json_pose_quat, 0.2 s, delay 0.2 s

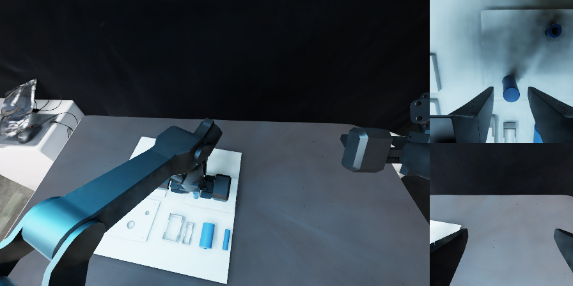R 347 -247 302, 79 2 -62, 0 -100 -3, 86. L 337 86 61, 6 -1 -100, -18 -98 0, 33. Camera 147 39 557, 59 -1 -81, 1 -100 2
{"right": {"position": [0.347, -0.247, 0.302], "rotation": [0.013, -0.900, 0.004, -0.436], "gripper": 0.086}, "left": {"position": [0.337, 0.086, 0.061], "rotation": [0.004, 0.996, -0.089, 0.030], "gripper": 0.033}}

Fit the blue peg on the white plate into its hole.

{"left": {"position": [0.337, 0.086, 0.055], "rotation": [0.006, 0.996, -0.089, 0.030]}}
